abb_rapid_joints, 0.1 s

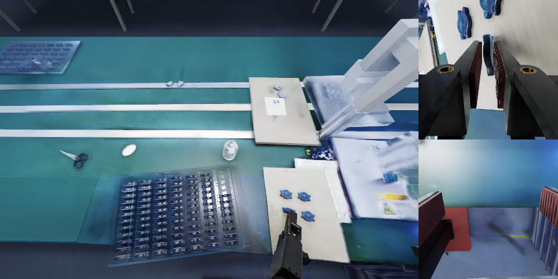R joints -69 61 126 -111 45 142 15, 444 -434 115, 1 1 -100, 1 -100 -1, 86. L joints 35 91 -24 -80 -1 60 11, 522 -107 43, 63 -50 -60, -57 23 -79, 11. Camera 508 165 641, 46 1 -89, 1 -100 -1
T_ROB_R: MoveAbsJ [-69.4,61.0,125.9,-110.9,44.6,142.5,15.0], vmax, fine, tool0;
T_ROB_R: g_MoveTo 85.6;
T_ROB_L: MoveAbsJ [34.8,91.0,-23.8,-80.0,-1.3,59.6,11.4], vmax, fine, tool0;
T_ROB_L: g_MoveTo 10.9;

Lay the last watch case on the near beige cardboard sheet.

T_ROB_R: MoveAbsJ [-68.9,60.9,125.6,-110.5,44.4,142.4,15.1], vmax, fine, tool0;
T_ROB_L: MoveAbsJ [36.5,89.5,-24.0,-85.8,-0.3,63.5,11.3], vmax, fine, tool0;
T_ROB_L: g_MoveTo 22.5;
